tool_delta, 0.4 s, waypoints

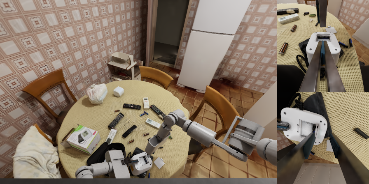R 78 806 310, -24 96 -13, 73 27 63, 34. L -17 802 261, 72 60 33, 41 0 -91, 0. Base. Camera 879, 0 66 75, 100 0 0

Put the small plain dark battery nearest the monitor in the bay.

R494539508490493456499 B500500500
